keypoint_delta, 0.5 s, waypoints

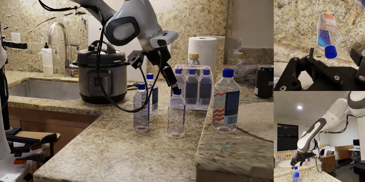R 132 318 1133, 41 91 6, -12 -1 99, 84. Camera 377, 0 28 96, 100 0 0

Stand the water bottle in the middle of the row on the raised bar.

R511508501494499566510501430
